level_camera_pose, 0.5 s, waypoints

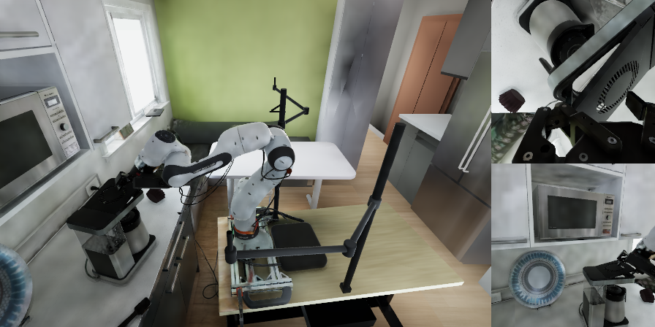R -500 598 817, -63 77 12, -67 -45 -59, 79. Camera 976, 0 50 87, 100 0 0
R375650454437577512433455441079

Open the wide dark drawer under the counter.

R383649452436576511434453442079
